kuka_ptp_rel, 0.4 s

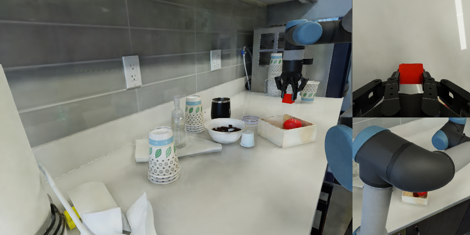R joints -232 -71 98 -116 -90 41, 465 -379 107, -1 1 -100, -100 6 1, 31. Camera 83 535 328, 76 -57 -31, -62 -78 -7

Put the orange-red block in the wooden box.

PTP_REL {A1 0.00, A2 0.05, A3 0.02, A4 -0.08, A5 0.00, A6 0.05}
GRIP(0.1)
